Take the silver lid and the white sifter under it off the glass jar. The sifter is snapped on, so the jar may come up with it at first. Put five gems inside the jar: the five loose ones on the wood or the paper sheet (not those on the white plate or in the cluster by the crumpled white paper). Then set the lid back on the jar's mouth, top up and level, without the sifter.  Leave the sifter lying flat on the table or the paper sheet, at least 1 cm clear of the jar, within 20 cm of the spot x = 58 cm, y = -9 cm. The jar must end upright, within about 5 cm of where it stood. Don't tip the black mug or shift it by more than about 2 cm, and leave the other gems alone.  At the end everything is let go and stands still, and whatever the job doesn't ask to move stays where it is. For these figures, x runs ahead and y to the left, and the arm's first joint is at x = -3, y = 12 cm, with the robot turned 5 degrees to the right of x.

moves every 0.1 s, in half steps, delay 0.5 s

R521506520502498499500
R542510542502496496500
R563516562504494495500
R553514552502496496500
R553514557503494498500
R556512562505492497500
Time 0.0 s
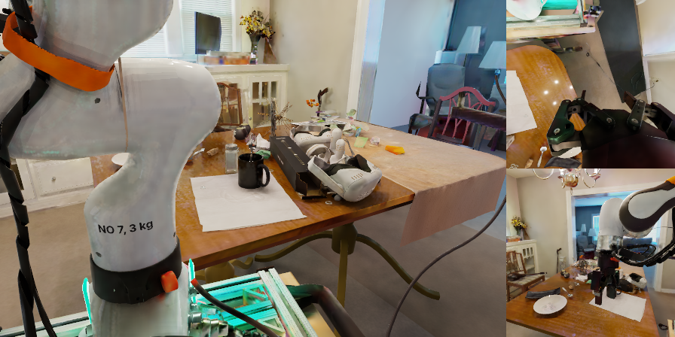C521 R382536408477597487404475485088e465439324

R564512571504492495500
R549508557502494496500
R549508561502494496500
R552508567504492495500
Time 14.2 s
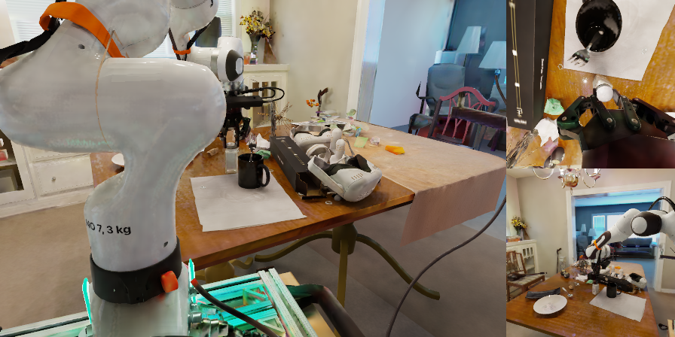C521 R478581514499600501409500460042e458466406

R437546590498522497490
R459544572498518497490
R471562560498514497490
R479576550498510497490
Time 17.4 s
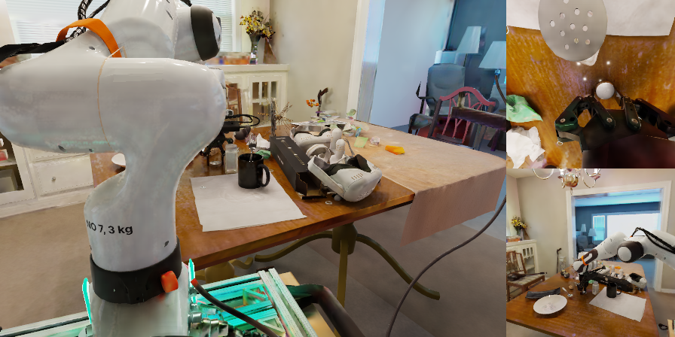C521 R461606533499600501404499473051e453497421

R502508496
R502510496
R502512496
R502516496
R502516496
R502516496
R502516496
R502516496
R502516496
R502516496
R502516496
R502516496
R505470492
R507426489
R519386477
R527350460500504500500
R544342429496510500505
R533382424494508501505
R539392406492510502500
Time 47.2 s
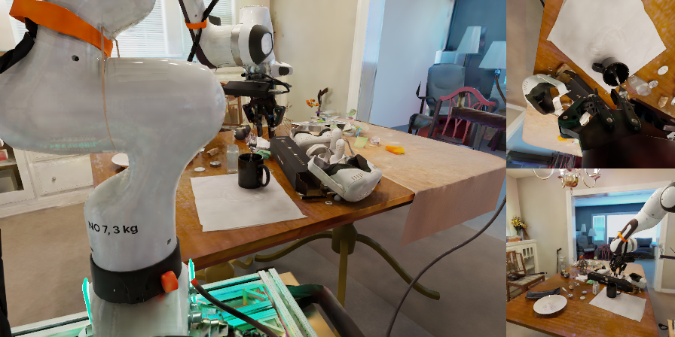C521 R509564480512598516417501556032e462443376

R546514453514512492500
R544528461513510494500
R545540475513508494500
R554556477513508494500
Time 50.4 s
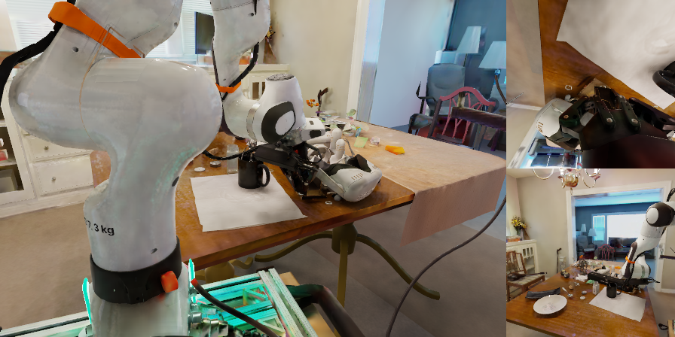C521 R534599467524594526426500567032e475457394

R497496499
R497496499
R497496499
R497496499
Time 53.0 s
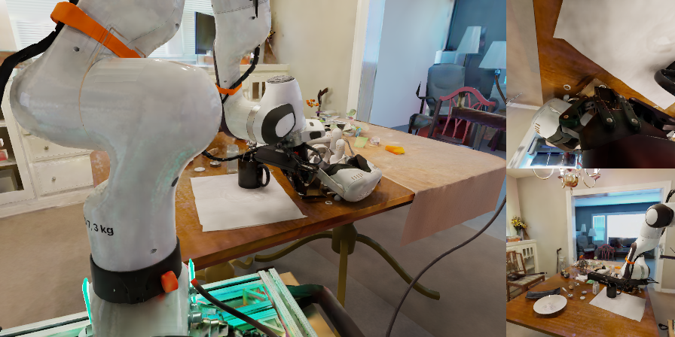C521 R534601468523594526426500567032e476458395

R516518511
R514518508
R510514505
R505508504
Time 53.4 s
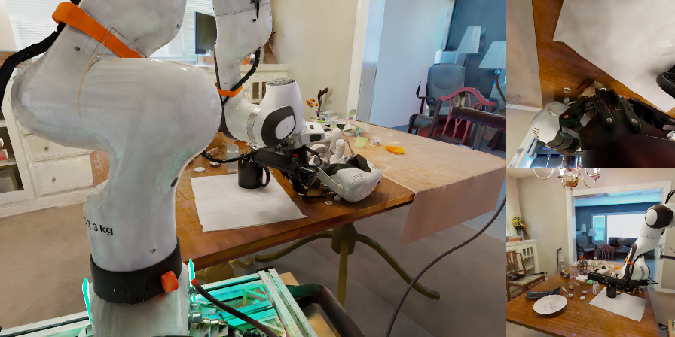C521 R534602467523594526426500567032e477459396

hold
hold
R497498499
R496498498
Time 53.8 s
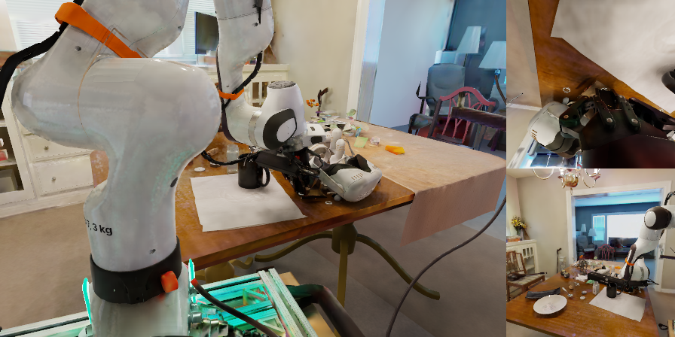C521 R536604468524594526426500567032e478460397

R496498498
R496498498
R496498498
R496498498
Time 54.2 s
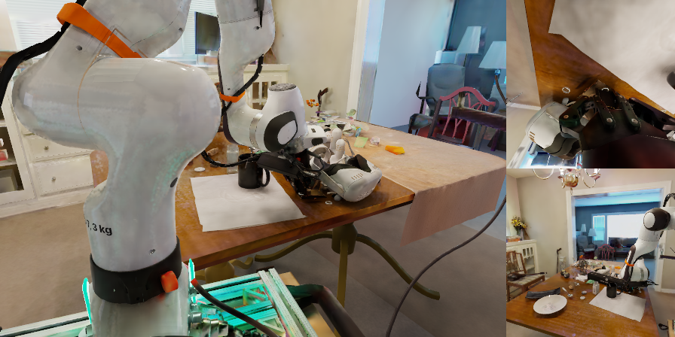C521 R536605469524593526426500567032e478461398

R496498498
R496498498
R496498498
R496498498
R496498498
R496498498
R496498498
R496498498
R498498497
R498498497
R500498496
R500498496500500500468
R500498496500500500468
R500498496498500501471
R502498496498500501481
R503500498500500500486
R503498498500500500486
R503498498500500500486
hold
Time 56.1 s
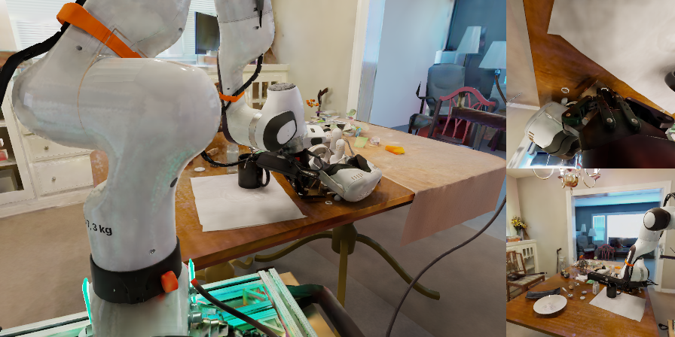C521 R536605469524593526426500567015e478461397

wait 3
R496486498
R492472495
R489460490
R486452488
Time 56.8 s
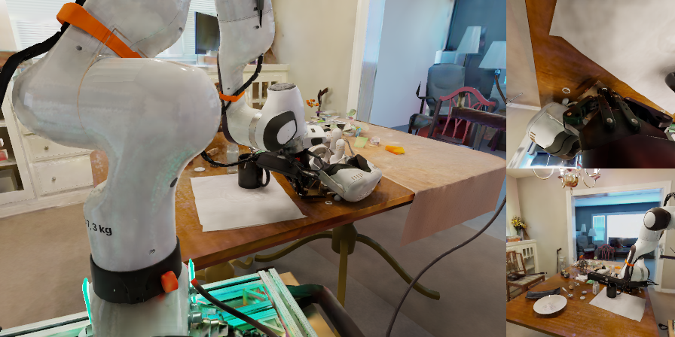C521 R536605468524593526426500567015e478461397

R475418478
R467388469
R452364468
R440350471
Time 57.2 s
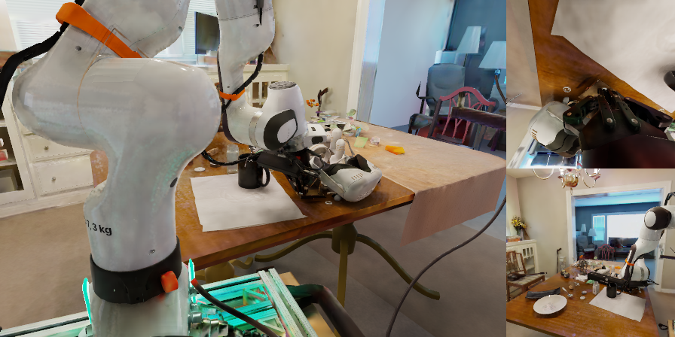C521 R536602468524593527426500567015e477459395

R418358496498502508490
R400374521496504512490
R403408545494504513490
R416434563493504511490
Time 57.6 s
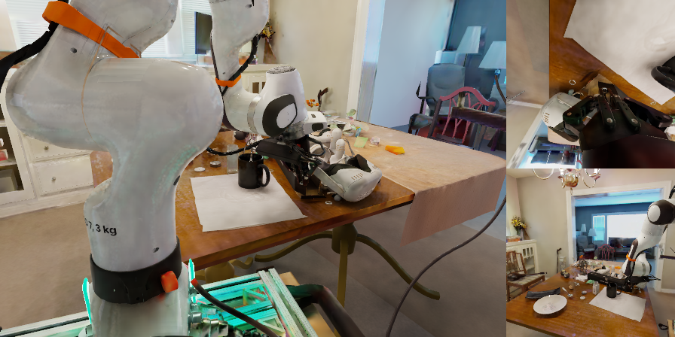C521 R535589465525593526425502566015e471451387

R435454577492504510490
R466470567495506503490
R467478576494506501490
R464484583494506501490
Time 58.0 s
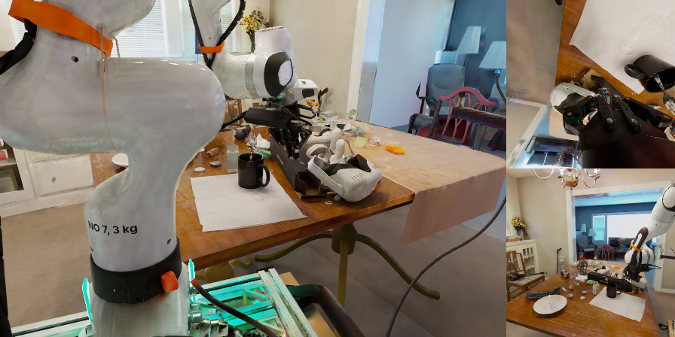C521 R522570465520595523424501565015e464442373

R452484595492506502490
R465490585494506501490
R462492588493506500490
R460492592491508501490
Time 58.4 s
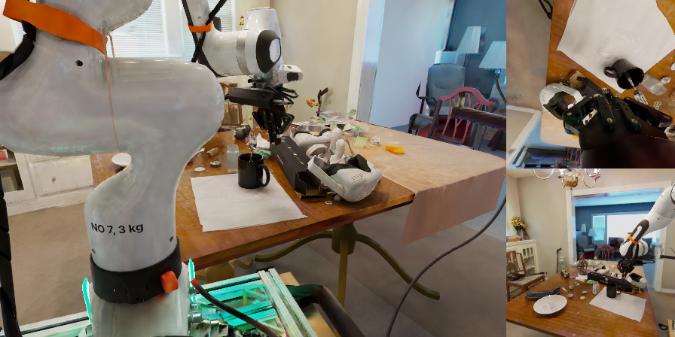C521 R513564472514597520423499564015e463441369

R454490601489508502490
R462492588494506501490
R460494592493506500490
R458496593491506501490
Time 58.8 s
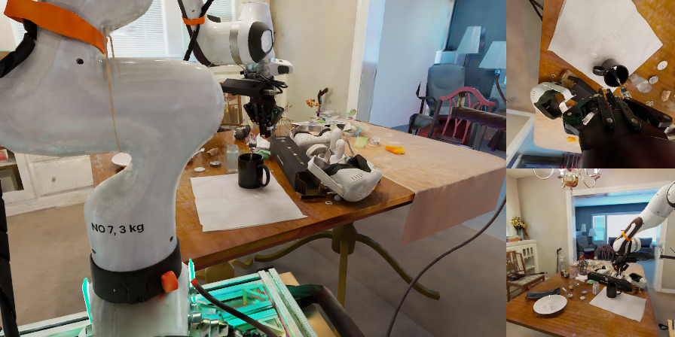C521 R505561480511598516423498563015e460442373

R449492601492506502490
R461496589494506501490
R458506593492506502490
R457514594490506503490
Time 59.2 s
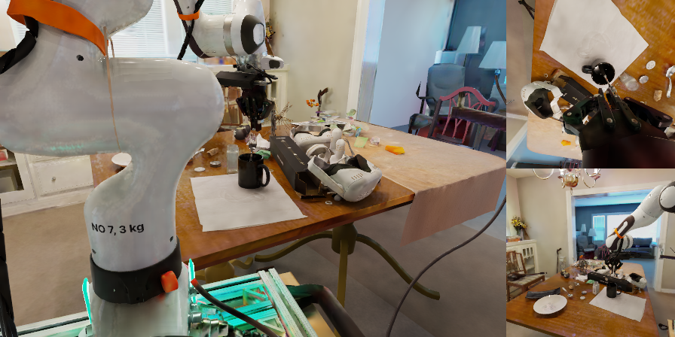C521 R498559488507599511423498563015e458445379

R448518604489506505490
R462520591492506502490
R468548585495506499490
R471574576495506499490
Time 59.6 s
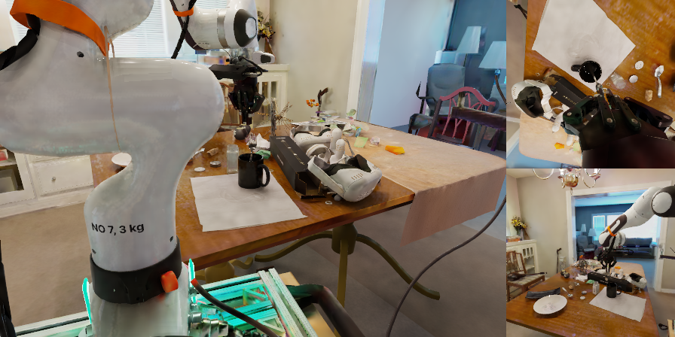C521 R491556497504600507422498563015e455449386

R471588572495508499490
R476576561496508498490
R485574552499508498490
R491566543501506497490
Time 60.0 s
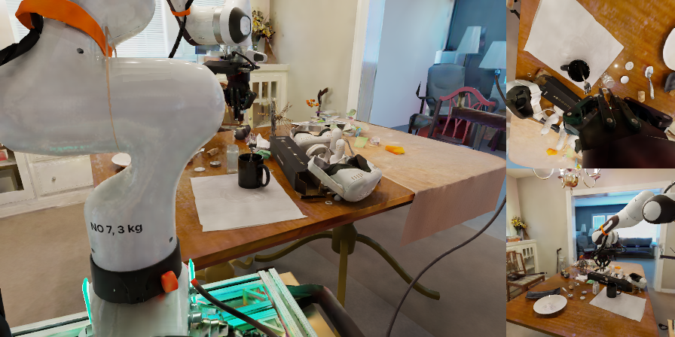C521 R484556505500600503422498562015e453454393

R493560539503506498490
R495556538503506498490
R495552538505506497490
R495546538505506497490
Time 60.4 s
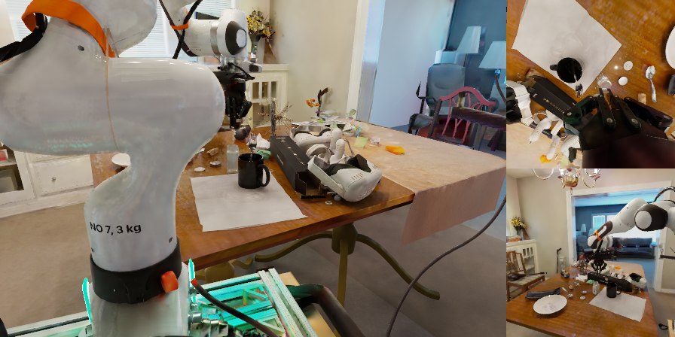C521 R481565510500600500422500563015e452460400

R495544538505504497490
R494542536505504497490
R494542536505504497490
R496542535505504497490
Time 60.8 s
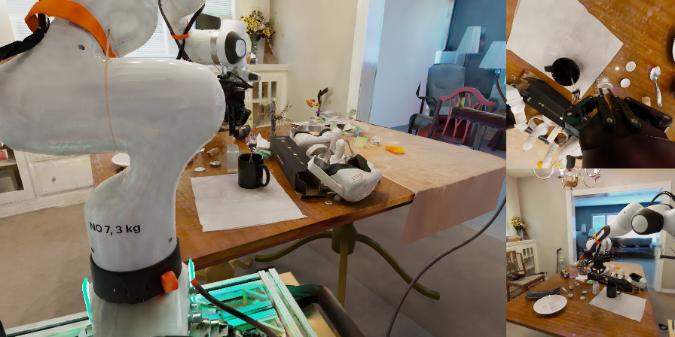C521 R481571510499600499423500563015e452463403

R496536535505504497490
R496532535506504499490
R496526535506504499490
R495524534506504499490
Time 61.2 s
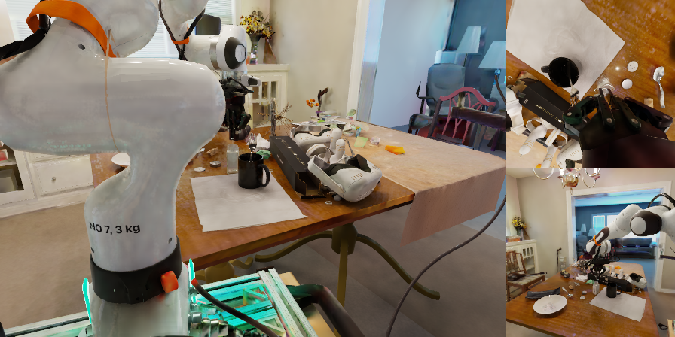C521 R481574510500600498423501563015e451464404

R495522534505504497490
R495522534505504497490
R494520529
R496516521
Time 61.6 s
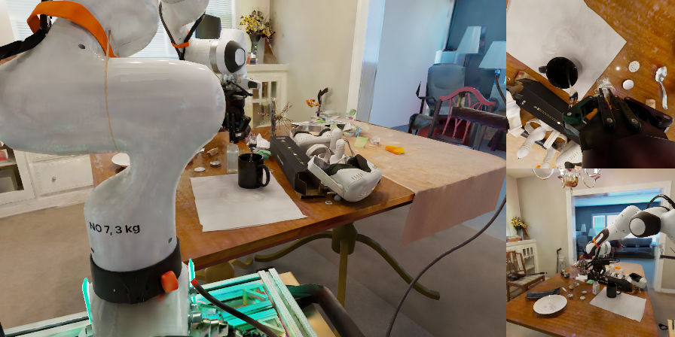C521 R481576510500600499423501564015e451465405

R500510512
R501502506
R503496501
R501492497
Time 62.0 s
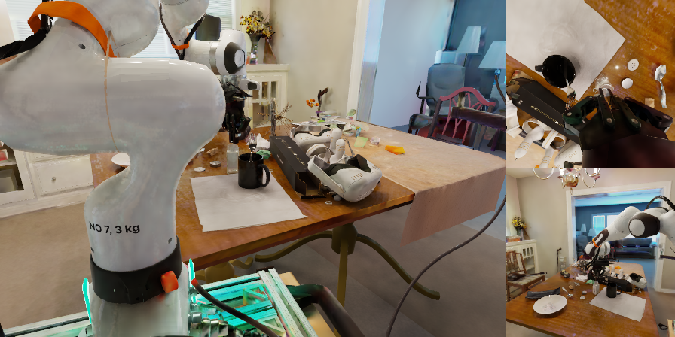C521 R480578513500600500423500564015e451467406

R500494496
R499496494
R498496492
R498496492
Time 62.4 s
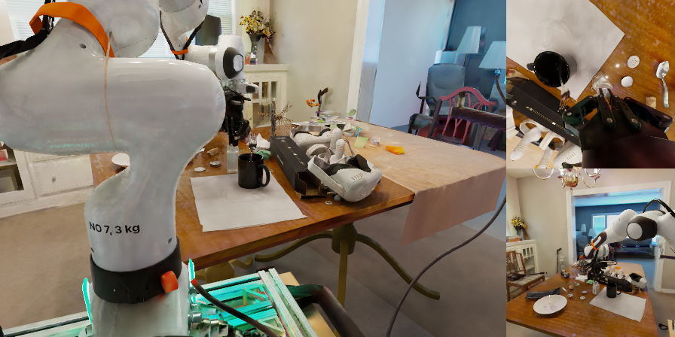C521 R480580515501600501424500565015e451469408

R498496492
R498496492
R498496492
R498496492
R498496492
R498498492
R498500492
R499500494
R497500495
R498500497
